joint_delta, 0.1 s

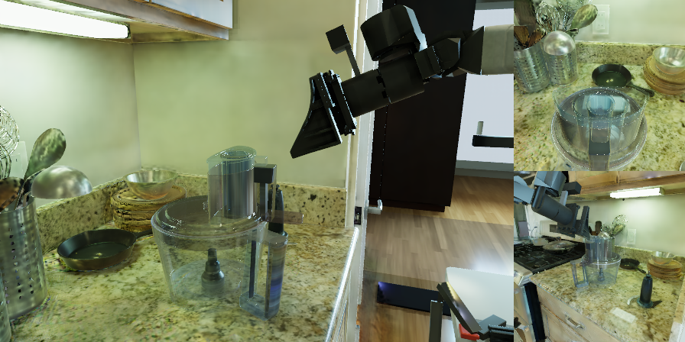R joints -16 75 72 -22 -21 -9, 393 -56 271, 91 11 -39, 12 -99 0, 74. Camera 233 528 378, 37 -90 -24, -93 -38 0

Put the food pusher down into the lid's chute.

R491481501472493492499
